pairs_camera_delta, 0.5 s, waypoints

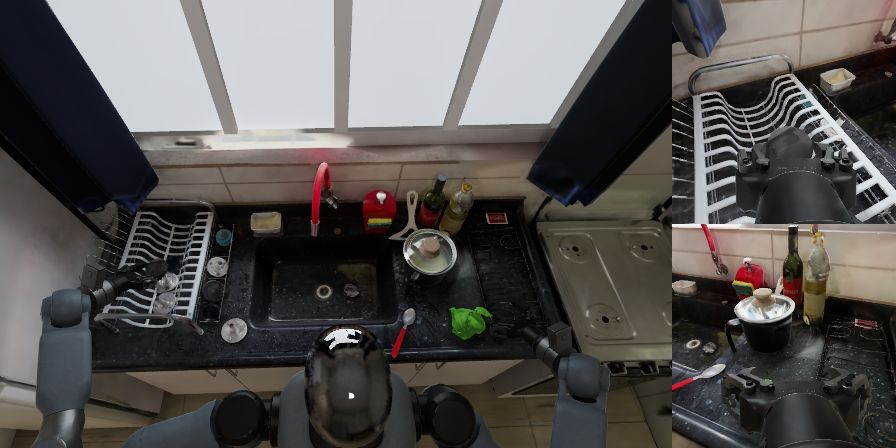R 474 249 1117, -31 -32 90, 93 -31 20, 103. L -568 140 1185, 29 -22 93, 92 33 -21, 69. Camera 1232, 0 -54 -84

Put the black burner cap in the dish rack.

L: position x=-7 y=-25 z=+91 rotation rx=-2.9 ry=-4.6 rz=-5.4 grip=-41
